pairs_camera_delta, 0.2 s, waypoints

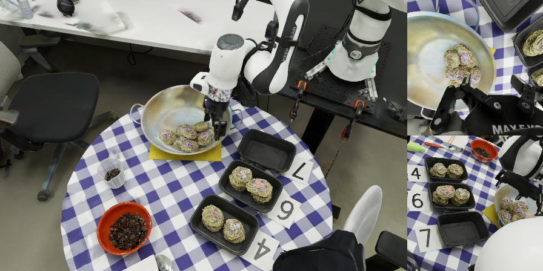R 24 -16 1034, -13 66 74, 32 73 -60, 88. Camera 958, 0 -60 -80

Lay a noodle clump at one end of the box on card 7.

position x=-28 y=-22 z=+22 rotation rx=-0.1 ry=-9.9 rz=-9.9 grip=+1
